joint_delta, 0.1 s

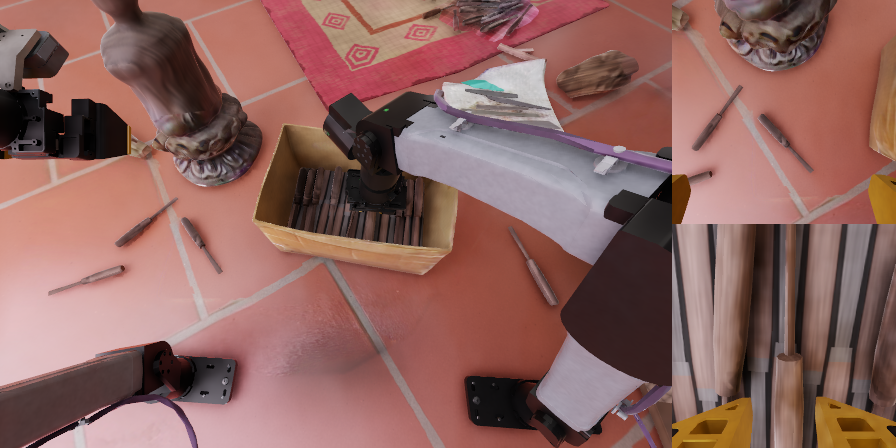R joints 41 117 95 -61 5 45, 322 -34 83, 16 1 -99, -7 -100 -2, 28. L joints 12 78 97 -83 6 10, 278 345 301, 45 -1 -89, 2 -100 2, 93. Camera 57 1 559, 42 6 -90, 6 -100 -4

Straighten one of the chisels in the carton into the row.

R504517483502499511501
